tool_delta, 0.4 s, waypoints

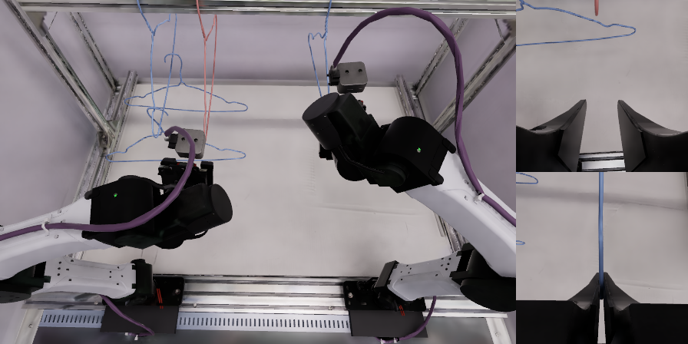R 147 487 365, 3 51 86, 100 -9 2, 4. L -121 549 285, 7 50 86, 100 2 -9, 35. Camera 853, 0 87 49, 100 0 0

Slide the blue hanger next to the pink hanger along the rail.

R531508475497505503496 L500500500500500500501
